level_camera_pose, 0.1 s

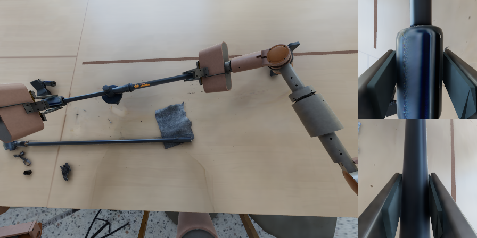R 11 510 290, -78 61 16, -18 -46 87, 20. L -447 462 174, 14 84 52, 16 50 -85, 35. Camera 613, -4 97 23, 100 4 0
R503628323422561516482454587020 L388615293514584552516550415035

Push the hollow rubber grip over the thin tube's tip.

R503628323422561516482454587001 L393616295514584553516551415000
